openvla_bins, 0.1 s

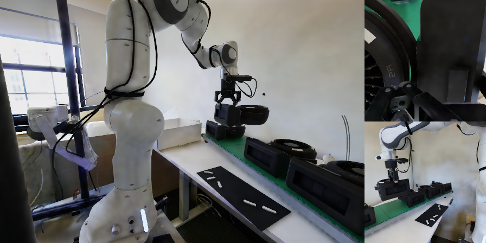R 252 -69 824, 1 99 17, -99 3 -14, 78. Camera 381, 1 -98 -20

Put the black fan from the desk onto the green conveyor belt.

133 137 131 128 126 128 186
